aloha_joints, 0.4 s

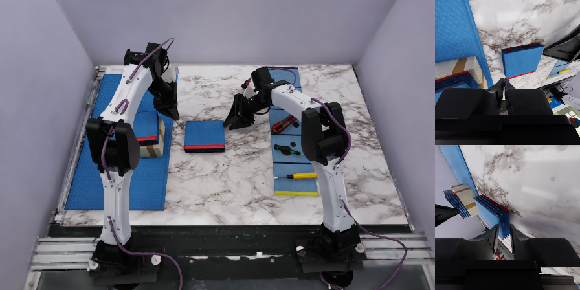R joints 17 139 110 -37 -41 32, 453 -36 41, 9 72 -69, -7 -69 -72, 26. L joints -12 136 134 -76 18 -11, 448 154 117, 12 -33 -94, -7 -94 32, 0. Camera -94 40 851, 49 -3 -87, -6 -100 0
[-0.215, 2.379, 2.343, -1.324, 0.319, -0.197, 0.00, 0.300, 2.420, 1.918, -0.650, -0.715, 0.556, 0.32]

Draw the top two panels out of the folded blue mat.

[-0.229, 2.405, 2.382, -1.367, 0.359, -0.200, 0.00, 0.300, 2.413, 1.921, -0.668, -0.731, 0.548, 0.31]
